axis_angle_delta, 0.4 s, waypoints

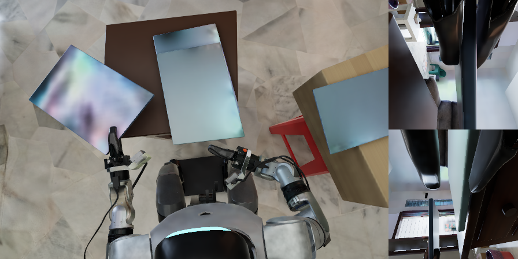R 189 -37 787, 45 89 -1, 0 -1 -100, 29. L 262 225 833, 100 6 -1, 1 1 100, 12. Camera 148 -16 1570, 13 3 -99, -12 -99 -5

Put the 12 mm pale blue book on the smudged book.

right position: 0.2 -0.2 0.2; rotation: 0.20 0.39 -0.90 0.5; gripper: 3.0
left rotation: 0.22 0.01 0.98 0.1; gripper: 0.0
